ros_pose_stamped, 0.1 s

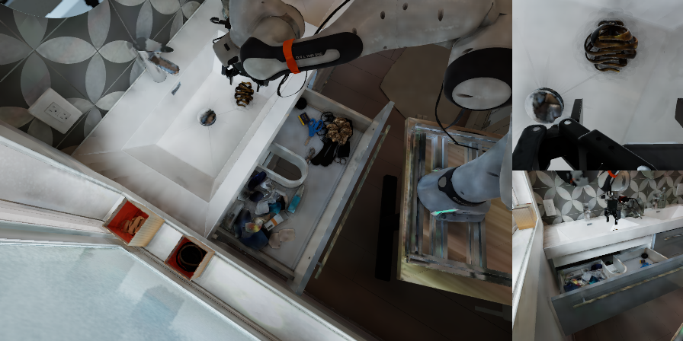R 715 -179 13, 8 1 -100, -100 2 -8, 88. Camera 554 326 751, 7 -29 -95, -97 -23 -1
pose: {position: {x: 0.7147, y: -0.1787, z: 0.0127}, orientation: {x: -0.698, y: 0.715, z: -0.023, w: 0.033}}
gripper: {position: 0.0876}

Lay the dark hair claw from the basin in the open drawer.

pose: {position: {x: 0.7192, y: -0.1984, z: -0.0023}, orientation: {x: -0.702, y: 0.711, z: -0.034, w: 0.021}}
gripper: {position: 0.0874}
